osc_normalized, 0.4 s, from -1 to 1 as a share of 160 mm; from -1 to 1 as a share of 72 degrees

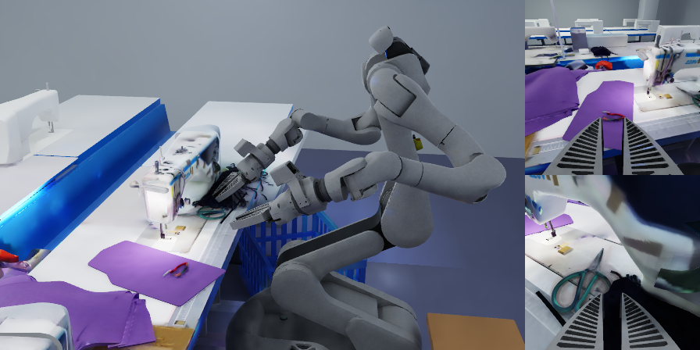R 525 -89 37, 68 42 -60, 52 -85 0, 24. L 360 423 182, 86 -19 -47, -22 -98 0, 29. Camera 110 1778 810, 13 -93 -34, -99 -14 0

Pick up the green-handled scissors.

[0.138, 0.082, -0.091, -0.017, 0.030, 0.004, 0.57, 0.000, 0.000, 0.000, 0.000, 0.000, 0.000, 0.51]
